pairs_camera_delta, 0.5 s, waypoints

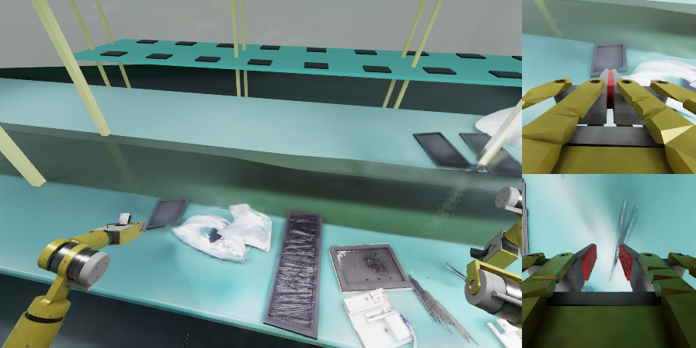R 737 358 791, 2 77 63, 67 -48 57, 33. L -427 182 811, -2 5 100, 100 0 2, 0. Base. Camera 838, 0 -76 -65

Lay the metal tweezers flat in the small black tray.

R: position x=+38 y=+21 z=-21 rotation rx=+1.3 ry=+9.3 rz=+9.2 grip=+1 | L: position x=+0 y=+0 z=+0 rotation rx=+0.0 ry=+0.0 rz=+0.0 | base forward=+0 left=+0 turn_left=+0.0
